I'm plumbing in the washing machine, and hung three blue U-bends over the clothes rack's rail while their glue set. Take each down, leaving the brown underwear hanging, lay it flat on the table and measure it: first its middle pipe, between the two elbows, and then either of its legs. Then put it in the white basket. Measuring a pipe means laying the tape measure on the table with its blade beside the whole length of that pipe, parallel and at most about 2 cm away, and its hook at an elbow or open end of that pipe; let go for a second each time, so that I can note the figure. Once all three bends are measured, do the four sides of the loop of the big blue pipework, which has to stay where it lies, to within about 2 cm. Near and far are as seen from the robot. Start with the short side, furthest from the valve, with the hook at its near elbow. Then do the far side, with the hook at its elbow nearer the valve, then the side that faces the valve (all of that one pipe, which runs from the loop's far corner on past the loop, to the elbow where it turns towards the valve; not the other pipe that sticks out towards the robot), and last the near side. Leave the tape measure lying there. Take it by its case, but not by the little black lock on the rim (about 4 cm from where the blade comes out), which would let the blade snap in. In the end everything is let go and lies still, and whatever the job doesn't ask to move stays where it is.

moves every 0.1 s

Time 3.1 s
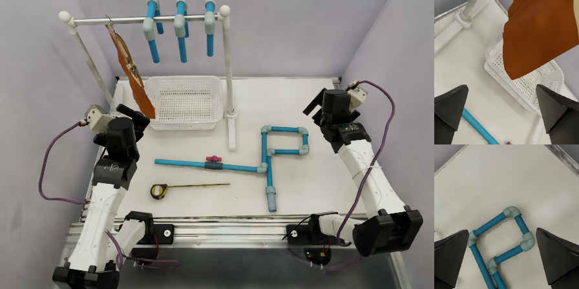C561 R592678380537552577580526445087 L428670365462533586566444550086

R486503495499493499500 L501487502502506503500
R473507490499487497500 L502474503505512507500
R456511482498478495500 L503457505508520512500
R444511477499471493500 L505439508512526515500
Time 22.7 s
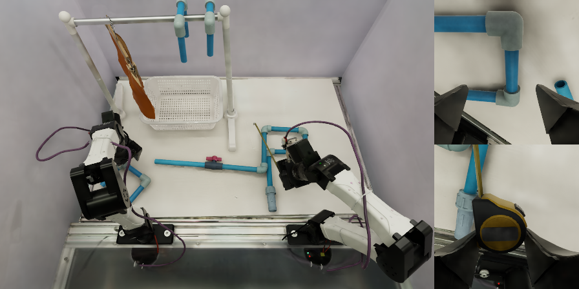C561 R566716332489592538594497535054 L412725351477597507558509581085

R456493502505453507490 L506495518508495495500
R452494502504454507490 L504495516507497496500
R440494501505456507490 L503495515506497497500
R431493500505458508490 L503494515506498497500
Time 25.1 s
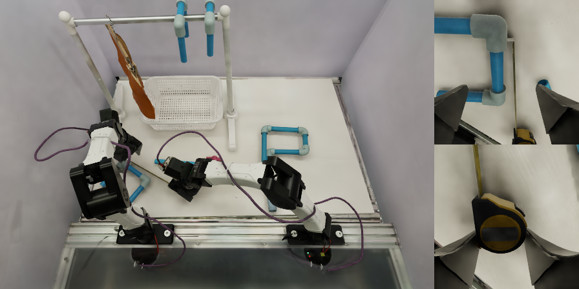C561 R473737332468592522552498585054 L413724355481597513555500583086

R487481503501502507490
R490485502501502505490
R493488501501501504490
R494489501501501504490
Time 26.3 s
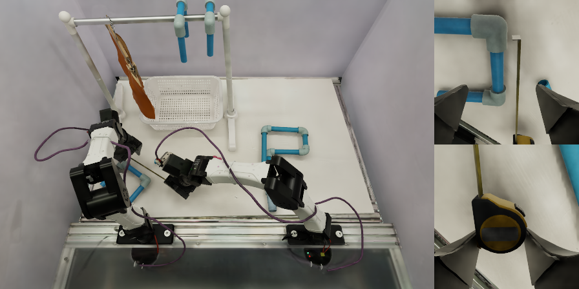C561 R470732333463590524554500584054 L413724355481597512555500583085

R502504499
R502504499
R502504499
R503504499
R503504499
R502504499
R501502499
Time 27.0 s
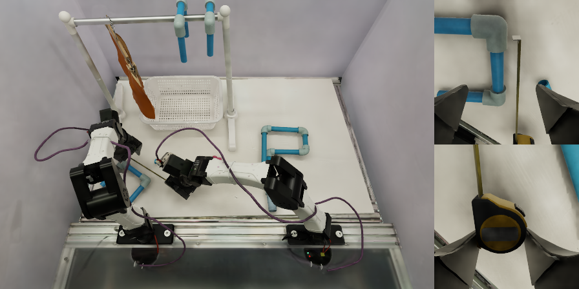C561 R470732333463590524554500584054 L413724355481597512555500583086

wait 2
R497503493500502499490
R493505487500505499490
R492510486500505499490
R492515487500505499490
R494520491499503499490
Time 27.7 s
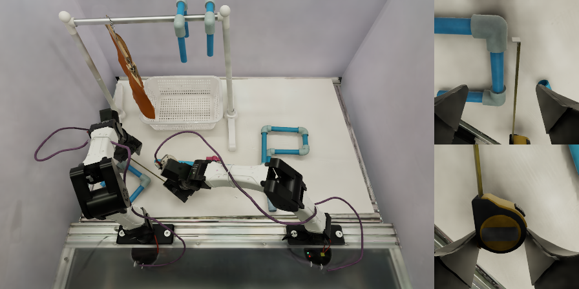C561 R469732330464589526557500582054 L413724355481597512555500583086

R496524497
R498524499
R500522499499501497490
R501520498499501497490
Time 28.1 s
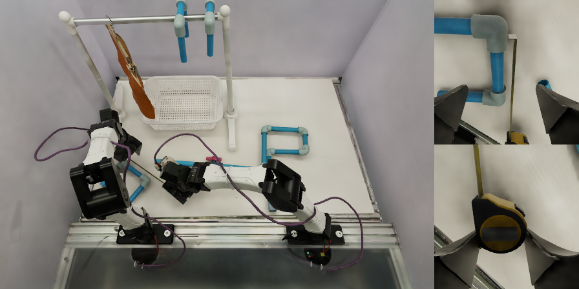C561 R468734329463589526558500582054 L413724355481597512555500583086

R501517498499501497490
R501517498499501497490
R501517498499501497490
R502516498499501497490
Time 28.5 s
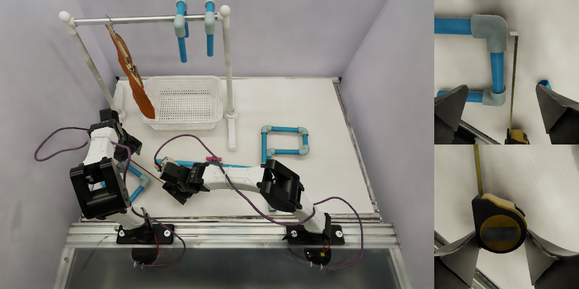C561 R468735329463589526558500581054 L413724355481597512555500583086

R502510499
R500503500
hold
R499498500
R499498500
R499498500
R499498500
R499498500
R499498500
R499498501
hold
hold
R499498500
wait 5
R500498498
R500498496
R500498496
R501498498
R501499498
R501498498
R501499498
R501499498
R501499498
R501499498
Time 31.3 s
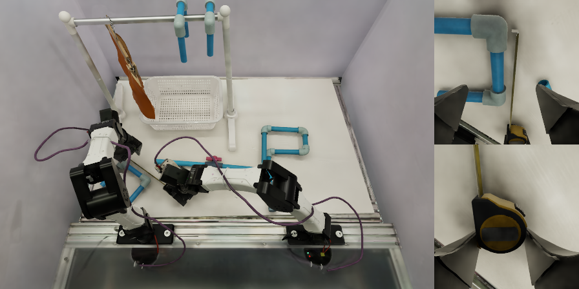C561 R468739329466590526559499581054 L413724355481597512555500583086

R501499499
hold
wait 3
R501498500
R501498500
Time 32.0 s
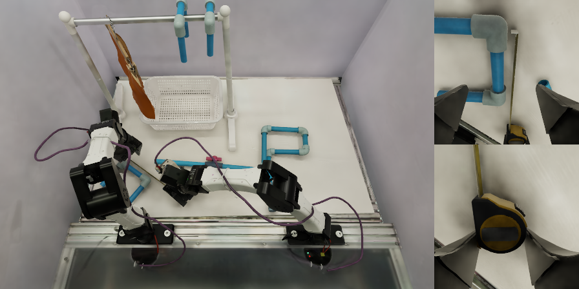C561 R468739328466590526559499581054 L413724355481597512555500583086

hold
hold
hold
hold
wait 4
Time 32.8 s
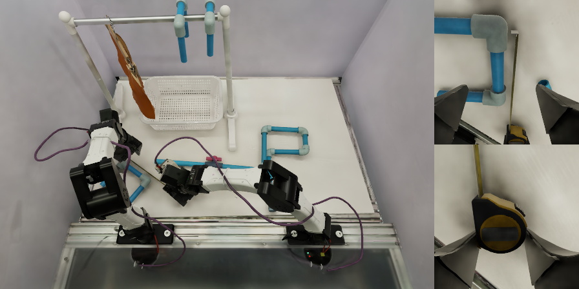C561 R468738328465590526559500581054 L413724355481597512555500583086

hold
hold
hold
R501501500500500499520
R501501500500500500520
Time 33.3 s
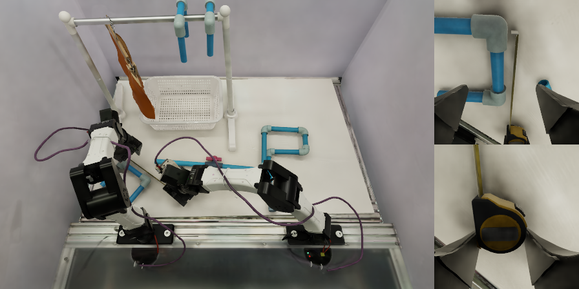C561 R468738328465590526559499581063 L413724355481597512555500583086

R500500500500500500519
hold
R501504500
R501505500
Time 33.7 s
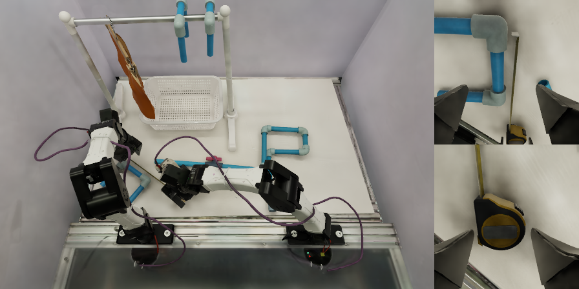C561 R468737328465590526559500580074 L413724355481597512555500583086

R501505500
R501505499
R501505499
R500507500
R500509500
R500509500
R500509500
R499509500
R499508500
R499508500
R500508499
R500508499
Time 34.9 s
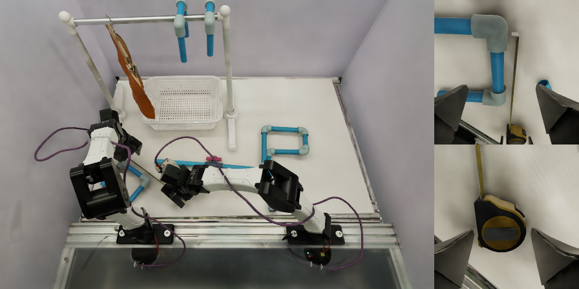C561 R468738329464590527559500580074 L413724355481597512555500583086

R501507499
R501504500
hold
hold
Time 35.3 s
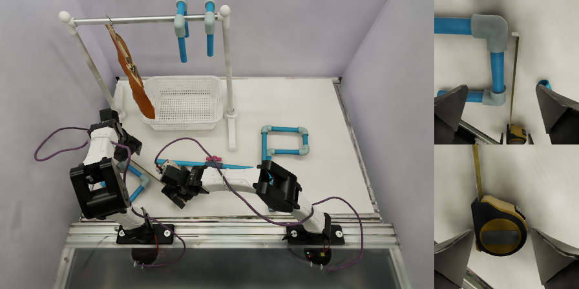C561 R468740328465590526559499580074 L413724355481597512555500583086

hold
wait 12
R500499500500500500460
R500499500500500500460
R500499500500500500467
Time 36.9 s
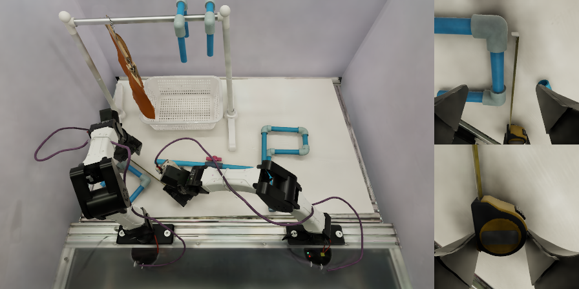C561 R468740328465590526559499580054 L413724355481597512555500583086

R500499499500500500477
R500499500500500500476
R500499500500500500476
R501490499500503500490
R503482498500504500490
R507477495500511500490 L502506497500501500486
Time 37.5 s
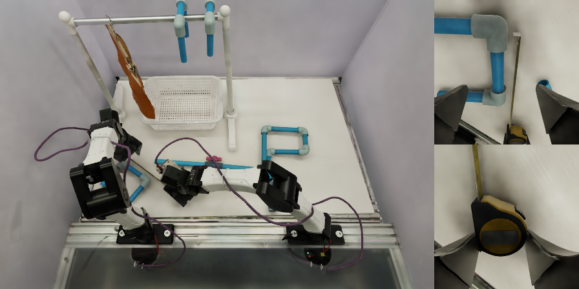C561 R469740328466590526561500579055 L413724355481597512555500583084

R511472492500517500490 L504512494500502500486
R513469491501520501490 L506519490500503500474
R513465491502521502490 L507524488500504501484
R507467497503516504490 L505529493502504501484
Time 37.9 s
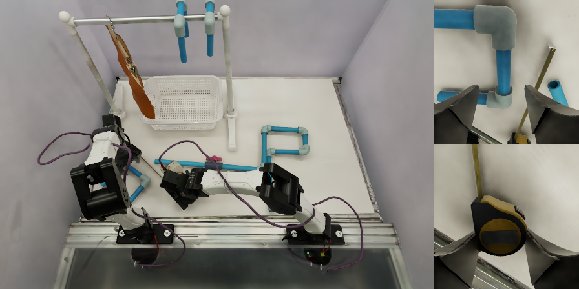C561 R472737324474592529572498570055 L414729351482598509556503583057

R504472501503512504490 L503533499503503501495
R501478504503508504490 L501532503504503501500
R500482505503505503490 L501529505504502501500
R499482505503503503490 L500520506503502501500
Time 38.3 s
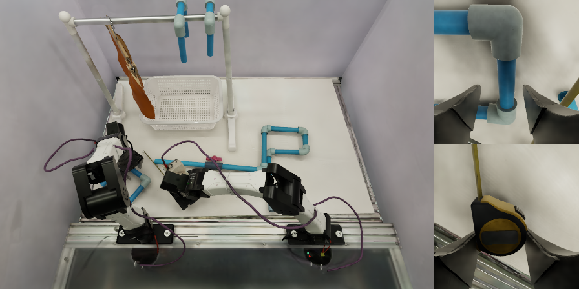C561 R473735323475592531576498565055 L414737350481598511557502582053

R499482505503502503490 L501513506
R498483505503502503490 L501508505
R497485504503501503490 L502507502
R497490503502501502490 L502507500500501500460
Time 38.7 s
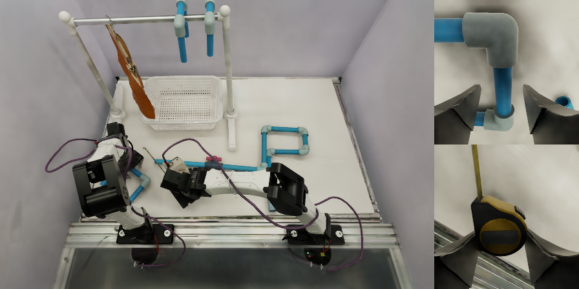C561 R474732324474591534577498564055 L414738351480597513557501582053

R497496501 L503507499500501500460
R498500500 L503507498499501500460
R498502499 L503506498499501500480
R499503499 L503506498499501499480
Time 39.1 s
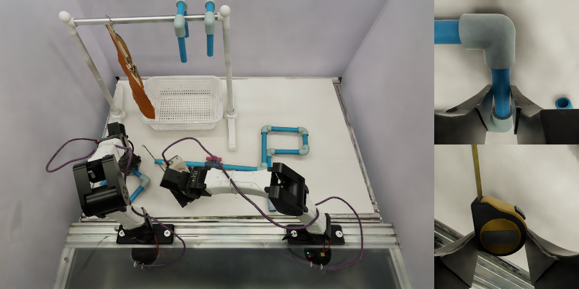C561 R473730325473590535578498563055 L414738352480597513558501582021

R499503499 L503506498499501499480
R500504499 L503506498
R500504499 L503506498
R500504499 L503506498
R500504499 L503506498
R500504499 L503496497499506499490
R500504499 L503486496499511499490
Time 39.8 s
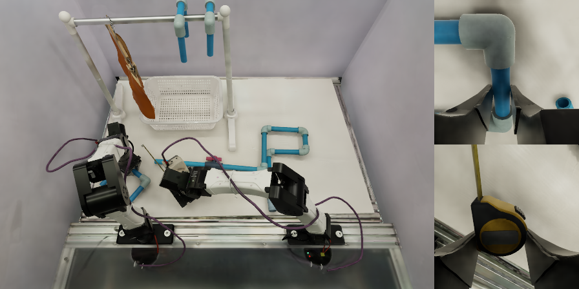C561 R473729325473590535578499563055 L414738351480597513559501581021

R500504500 L505485492499520499490
R500504500 L506484488500527499490
R500504500 L507485485501533499490
R500503500 L507489480501536499490
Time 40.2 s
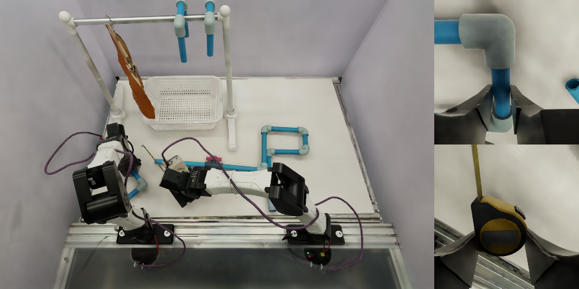C561 R473730325473590535577499563055 L415735349483597518577502564021

R500503500 L508493478500538498490
R500503500 L508494478499539498490
L507494480500539498490
L507494480500540499490
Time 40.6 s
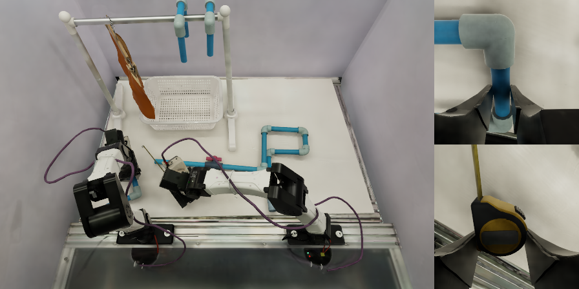C561 R473730325474590535577498563055 L416735343489597521593502538021

L507494480501540498490
L508494479500540498490
L508494480500540498490
L509495479500540498490
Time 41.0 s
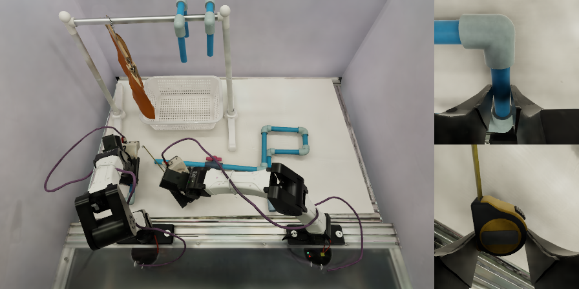C561 R473730325474590535577498563055 L417734337498597523600502498021

L509496479500538497490
L509496480500536497490
L509501485501529497490
L509506489501522497490
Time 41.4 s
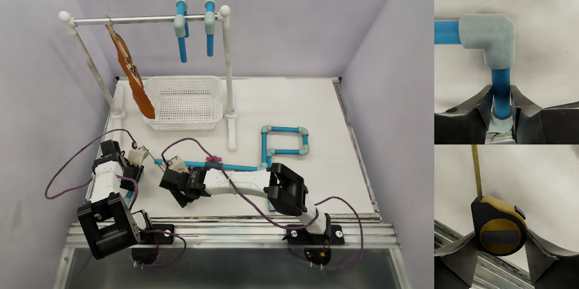C561 R473730325474590535577498563055 L417734333505598522595502470021

L508511493501514496490
L506512497501508496490
L503507502503504497490
L502503505503502497490
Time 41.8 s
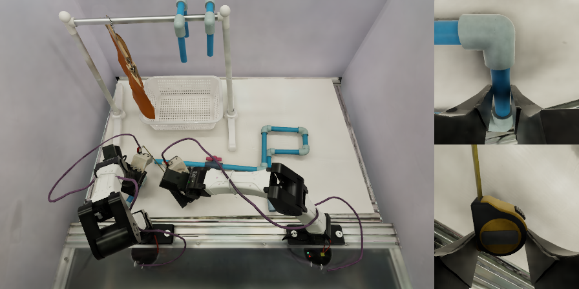C561 R473730325474590535577498563055 L418738330508598519591501459021

L503501505503501497490
L504500503502500497490
L504500503502500497528
L504500502502500497528
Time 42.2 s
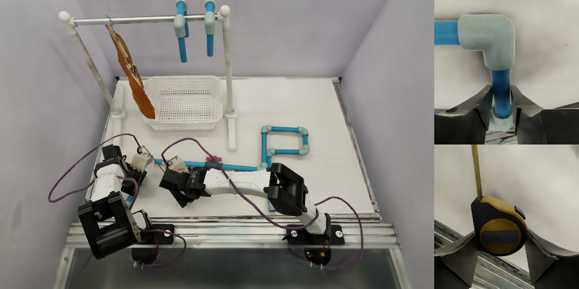C561 R473730325474590535577498563055 L418738331508598520591501458033

L504499502502500497526
L503500501
L503500500
hold
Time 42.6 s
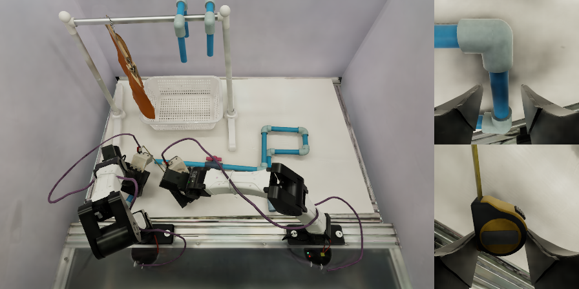C561 R473730325474590535577498563055 L419738331511597522591499458048

hold
hold
hold
L499488500
L499477500
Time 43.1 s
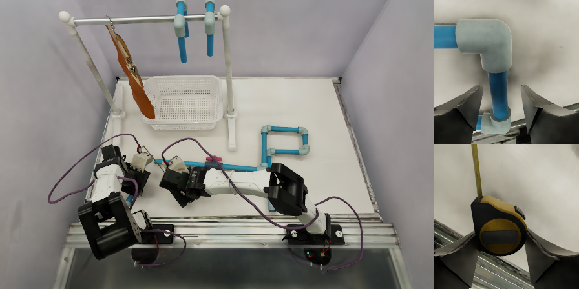C561 R473730325474590535577498563055 L419738331511597522591499458048

R497500506500494501490 L496467502504500499508
R495501513500487501490 L491459507508500497508
R492502519500481501490 L487465510513500494517
R490503525500477500490 L487473510515501492512
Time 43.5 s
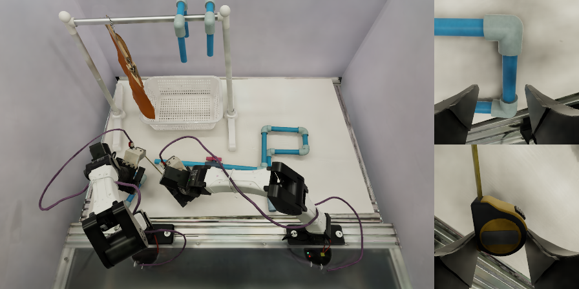C561 R472730326470590531571499571055 L415729333512594531592501462062

R489504529501475500490 L489480511517503490519
R487505528501473500490 L489480515520505490512
R488505524501472501490 L489479518521506491517
R488503521500473501490 L489479520521506492509
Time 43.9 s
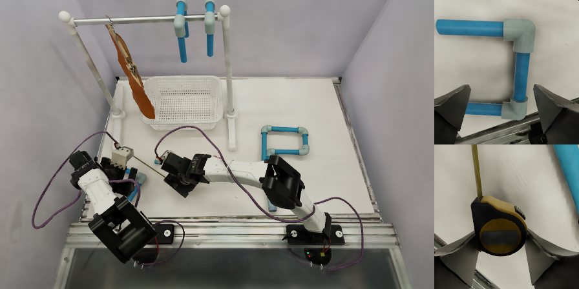C561 R470732335465591523555499584055 L411726334519586547593499463083

R490502515500479502490 L495484517515506494506
R492500509501486502490 L499487513510505496500
R496501503501491501490 L501489511506505499500
R497501500500494501490 L500490509504503499500
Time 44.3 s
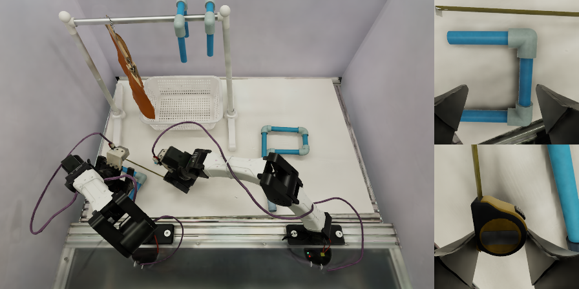C561 R468732338462591519544499590055 L410724336524581553592498461086

R496501501500496501490 L499491507503502500500
R497501501500497501490 L499491507503502500500
R497501501 L499493505
R497500502 L501496502
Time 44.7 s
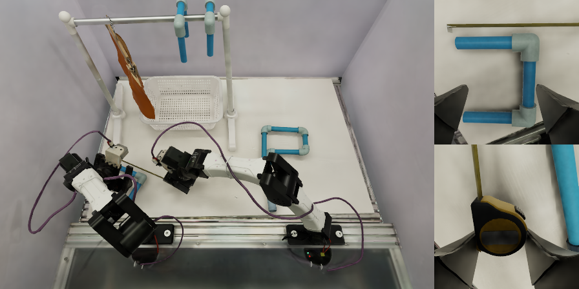C561 R468732337462591518541499591055 L409722338524580555591501460086

R498500502 L502499500
R499499502 L502500499
hold
hold
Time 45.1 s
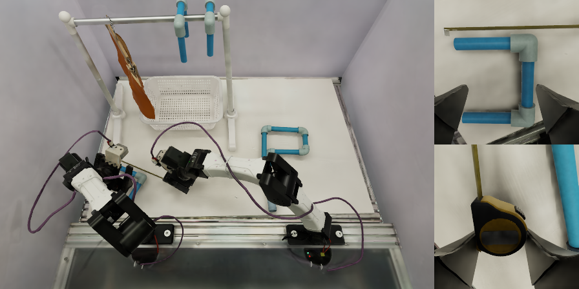C561 R467732337461590518541500591055 L410722338525580555591500459086

hold
hold
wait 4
R500506499
R500513498
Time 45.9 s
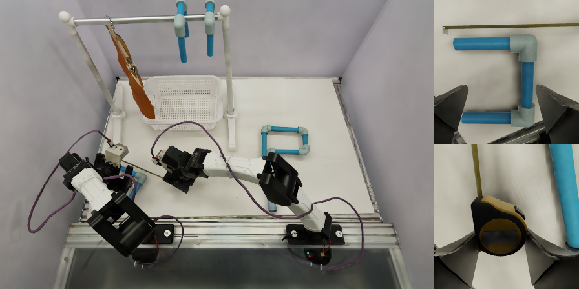C561 R467732338460590518541500591055 L410722338525580555591499459086

R500519498
R502526497
R506526495
R508523495498500497490
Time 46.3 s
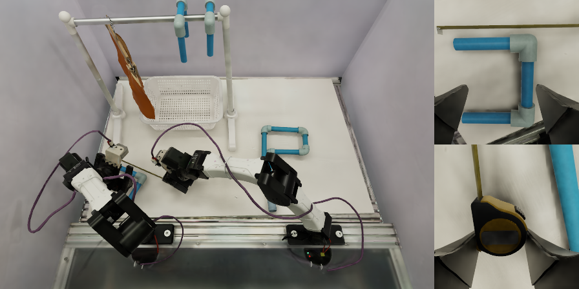C561 R466734339458589519541500591055 L410722338525580555591499459086

R507517495499500497490
R506512495
R506512495
R507512495499500497490
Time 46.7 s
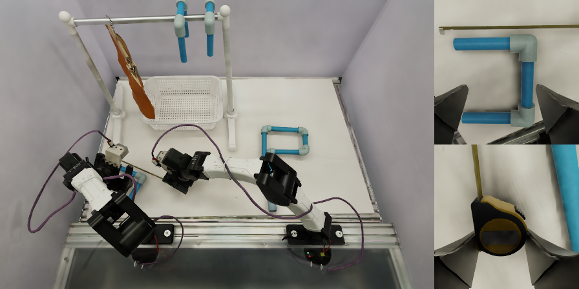C561 R466736339458589519541500591055 L410722338525580555591499459086

R507511495498500497490
R504507496
R502504497
R501503498
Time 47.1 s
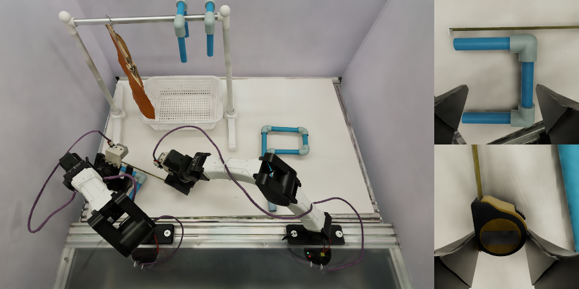C561 R467738338460590518541500591055 L410722338525580555591499459086

R501502498
hold
hold
hold
hold
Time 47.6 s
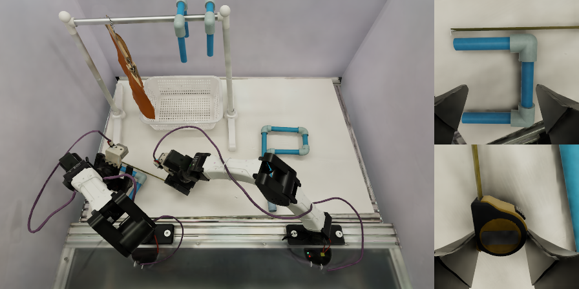C561 R467739338460590518541500591055 L410722338525580555591499459086

R501500499500500500520
R501500499500500500520
R501500500500500500519
hold
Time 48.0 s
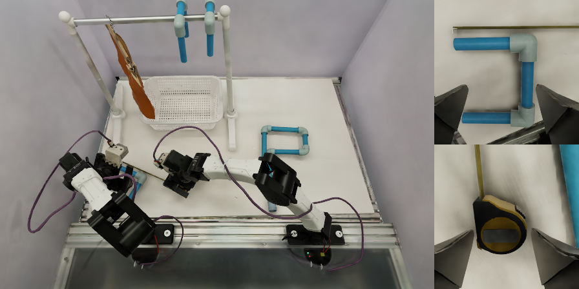C561 R467739338460590518541500591074 L410722338525580555591499459086

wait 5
R501500500
R501502500
R501502500
hold
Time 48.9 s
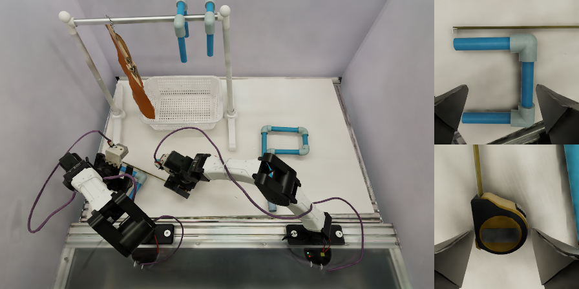C561 R468740337461590518541500591074 L410722338525580555591499459086

R498498501
R498497501
R498497500
R499498500
R499498500
R499498501
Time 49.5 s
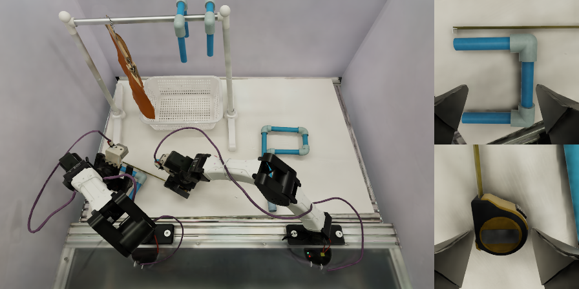C561 R468740337461590518541500591074 L410722338525580555591499459086

R500498501
R500498500
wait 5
R500498500
R499498500
R499498501
R499498501
R499498501
R499498500
R499498500
R499498500
R499498500
R499498501
R499498501
R499498501
R499498500500500500460
R499498500500500500460
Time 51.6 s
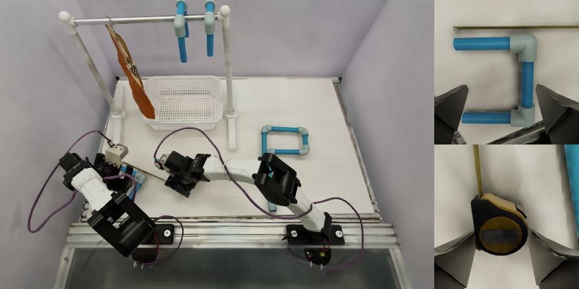C561 R468740337461590518541500591059 L410722338525580555591499459086

R499498500500500500467
R499498500500500500477
R499498501500500500477
R499498501500500500476
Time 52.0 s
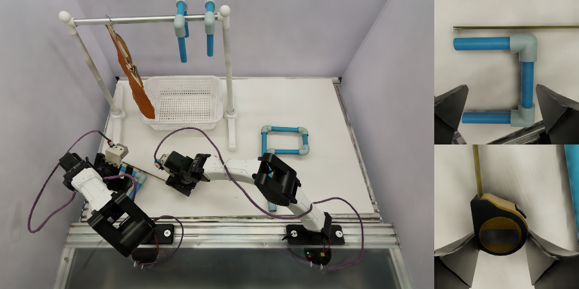C561 R468740337461590518541500591055 L410722338525580555591499459086

R499498501 L507506494500500500486
R498498500 L514513488500500500486
L522520481500500499474
L528527476499500498483
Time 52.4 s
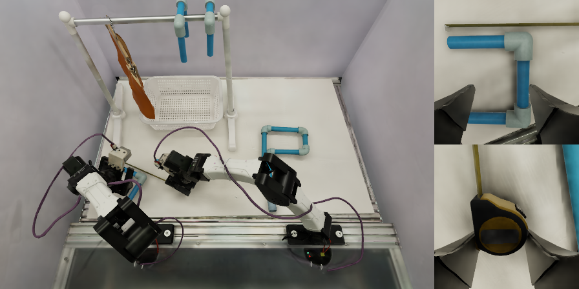C561 R468739337461590518541500591055 L412723337524579556591502459068

R501489500 L523534480498500498484
R503476499 L517539486498500498495
R512462496 L510538492
R520451493 L505534496
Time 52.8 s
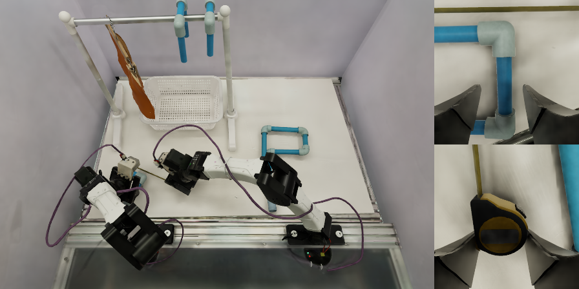C561 R469735337462591518541500591055 L418733331525580555591500459053

R536454495501498501490 L502522499
R549465497 L501515499
R567487500499496498490 L502510498
R575502506499495496490 L504508496
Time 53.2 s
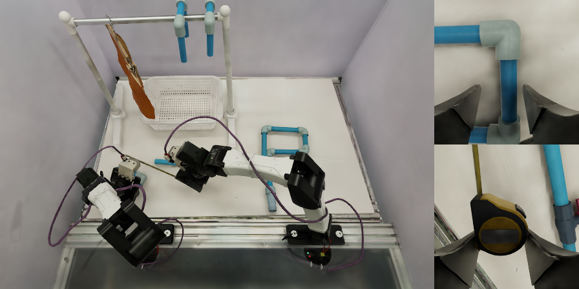C561 R483721335459590518540500592055 L416736333524579556591502459053

R576507509500494497490 L506509494499500498460
R571504510501493499490 L507509494498500497460
R566499508501492502490 L507508494498500497460
R564498508501491502490 L505505496499500498480
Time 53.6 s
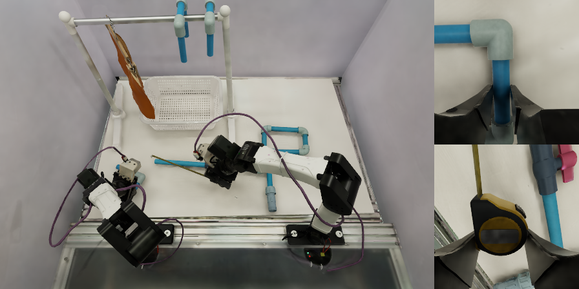C561 R507720337461591516539501592055 L417737332524580556591501459021

R566500507501491502490 L504505496499500498480
R568503505501490500490 L504505496499500498480
R570506502500490499490 L506491497
R572507500499489498490 L507476499
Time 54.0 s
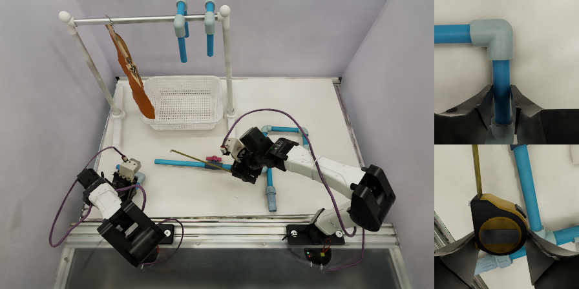C561 R527716341457589518536499593055 L417737332525580555591501459021

R573508498497489497490 L516460503499499498490
R574510495496488497490 L521444511501497498490
R572511492495487497490 L536444520504493498490
R570512489494486497490 L550454522503487495490
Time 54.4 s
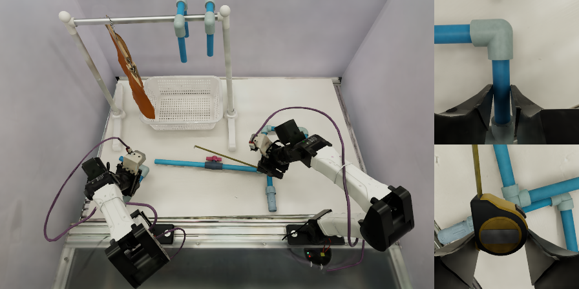C561 R548713345457588520535496594055 L423725335525579556590504456021

R559512487493486497490 L560465522502482493490
R548513485493486498490 L558468527503477492490
R527514483493487500490 L551466535506471493490
R511512483493488501490 L547461543509467494490
